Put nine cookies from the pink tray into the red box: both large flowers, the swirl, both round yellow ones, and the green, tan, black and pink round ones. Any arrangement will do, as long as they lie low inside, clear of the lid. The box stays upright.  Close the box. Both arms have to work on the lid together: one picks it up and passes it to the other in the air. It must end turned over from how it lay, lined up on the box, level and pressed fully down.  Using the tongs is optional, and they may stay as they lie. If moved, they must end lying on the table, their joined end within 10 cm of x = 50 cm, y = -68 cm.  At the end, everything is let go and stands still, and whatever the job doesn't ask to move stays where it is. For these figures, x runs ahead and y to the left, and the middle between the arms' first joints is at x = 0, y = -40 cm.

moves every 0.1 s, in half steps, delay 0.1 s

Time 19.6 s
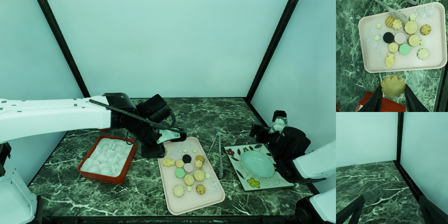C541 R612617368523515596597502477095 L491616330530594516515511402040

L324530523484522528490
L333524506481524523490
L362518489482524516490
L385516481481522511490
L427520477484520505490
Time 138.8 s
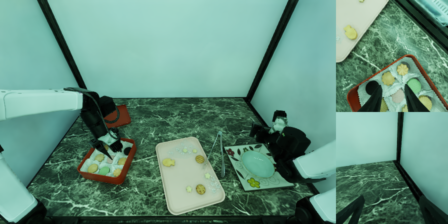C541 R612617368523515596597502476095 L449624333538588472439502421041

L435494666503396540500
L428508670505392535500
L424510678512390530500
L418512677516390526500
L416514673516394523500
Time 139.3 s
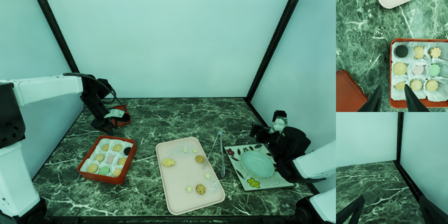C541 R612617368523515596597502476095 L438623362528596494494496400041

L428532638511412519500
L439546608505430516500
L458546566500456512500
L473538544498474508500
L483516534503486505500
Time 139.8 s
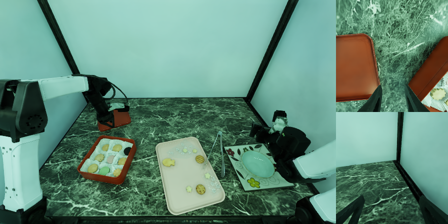C541 R612617368523515596597502476095 L428633379516599503537496407041

L486498530508490502500
L487488529510494501500
L489486528510496501500
L489486528510496501500
L489486528510496501500
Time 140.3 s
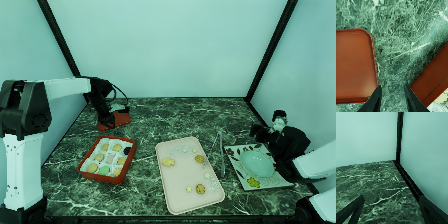C541 R612617368523515596597502476095 L428635380514599501540495409041

L490488525510496501500
L492494517507498500500
L495500508
hold
hold
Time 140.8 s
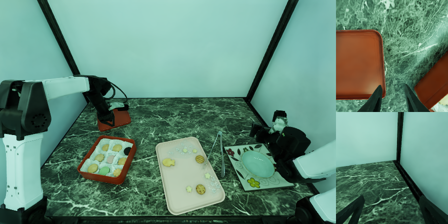C541 R612617368523515596597502476095 L426633383514599506542500409041

hold
hold
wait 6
L500520504
L500538512
L500548516
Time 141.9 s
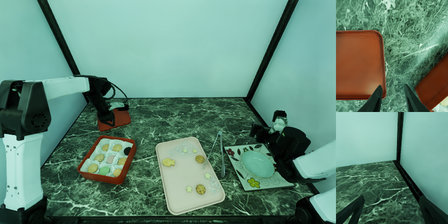C541 R612617368523515596597502476095 L427634384514599507542500409041

L499556517498500501500
L498552513
L497542511
L497534511
L496532509
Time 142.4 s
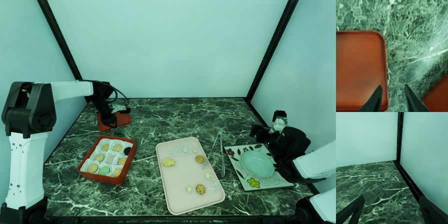C541 R612617368523515596597502476095 L427641386514599507542500409041

L498534508
L497534507
L496534505
L497528502
L497522502
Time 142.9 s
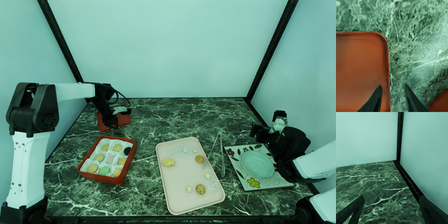C541 R612617368523515596597502476095 L427644387514599507542501409041

L496518500
L496516500
L494516499
L496516498
L496514498
L497508499
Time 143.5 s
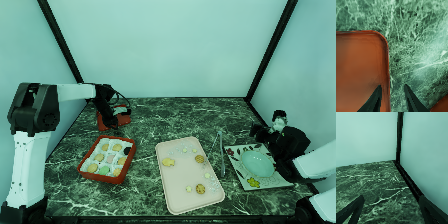C541 R612617368523515596597502476095 L427646388514599507542500409041

L497504499
hold
hold
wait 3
R500500500500500500460 L500498500500500500460
R500500500500500500460 L500498500500500500460
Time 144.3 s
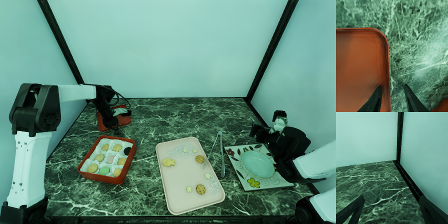C541 R612617368523515596597502476088 L427647387514599506542500409033

R500500500500500500469 L500498500500500500476
R500500500500500500494
hold
hold
hold
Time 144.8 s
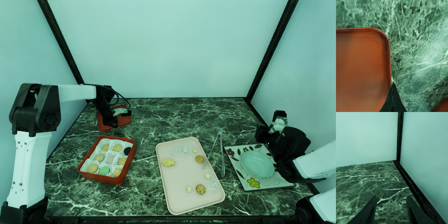C541 R612617368523515596597502476051 L427647388513599506542500409001

hold
L500486500
L500472500
R486494497497494507500 L499442503
R472486493494490513500 L499414506
R443472488485480526500 L502376508
R414466482477468540500 L505350504
R377472479464454552500 L532352464500510500500
R356490471450444564500 L559366424498518501500
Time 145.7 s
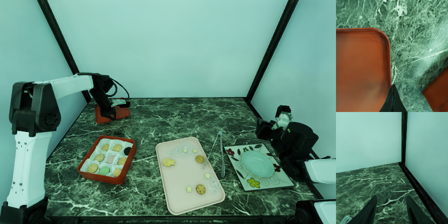C541 R606607366514515598598512484051 L427631391514599508542502409001

R340520462437438569500 L586392380494528501500
R334536451429434572500 L610392365497534499500
R331540446430434573500 L617398362502536499500
R329530443434432576500 L613412367503534498500
R329522443439434577500 L608438370503532498500
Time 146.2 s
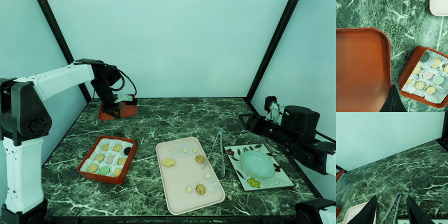C541 R579603362469536588587549511051 L443614372513599502525499403001

R328516446443434579500 L607458369502530499500
R328506446448434579500 L608470370502530499500
R328488448454434582500 L609474372505528497500
R328468453461436585500 L606474379507526496500
R330454456464436587500 L603474385507524493500
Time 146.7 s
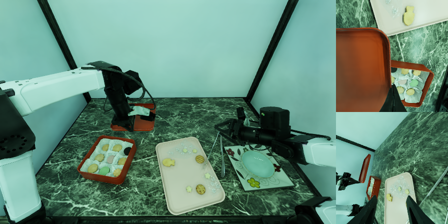C541 R550612353426540554553584510051 L465611347512599496499496400001

R347446460470442582500 L592472406509520492500
R364438461477448577500 L581474422509516492500
R395428470488458564500 L561476442507510493500
R419426475496466554500 L545476458507504493500
R449432482502476538500 L531476481506500491500
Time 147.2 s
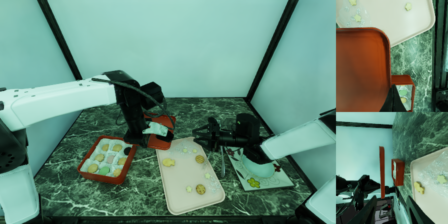C541 R526613347404515524514599496051 L480610329511599495482497402001

R470444486507484526500 L522476494506498491500
R483460487507488515500 L517476501506496491500
R485472488505492509500 L515476502506496491500
R487482489503492505500 L515476502506496491500
R488486491503494505500 L515476502506498491500
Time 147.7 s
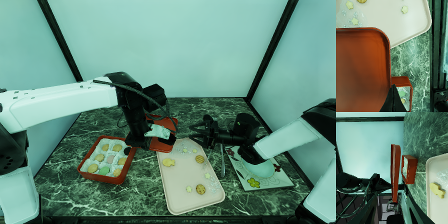C541 R522607346402503519502600498051 L482610327510599495482497402001

R489486493502494503500 L515478502506498491500
R492492495 L513480502506500494500
R496500498 L507486500504500495500
R499504498 L502488499
R500506500 L497494499
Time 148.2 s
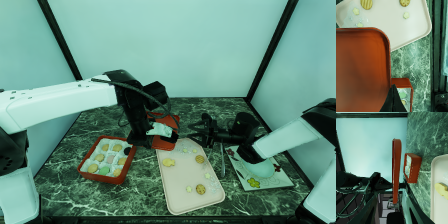C541 R521605345401500516500600499051 L484608327513599497483499401001

R500506500 L497496499
R500504500
R500506500 L497504499
R501504502 L497506499
R501504502 L497504499
R501504502 L497504499
R501504502 L497504499
R501504502 L497504499
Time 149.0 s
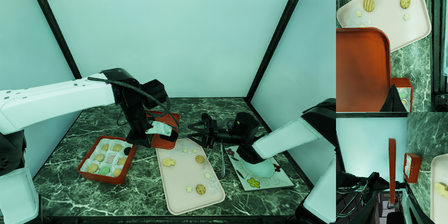C541 R521605345401500516500600499051 L484607327515599498483501401001

L497504499
L497504499
L497504499
L497504499
L497504499
hold
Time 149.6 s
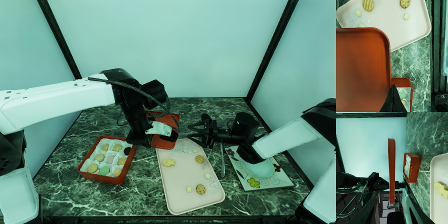C541 R521605345401501516501600498051 L484607327514599498483500401001

hold
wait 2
R479500501
R462502502
R450502503
R452502501
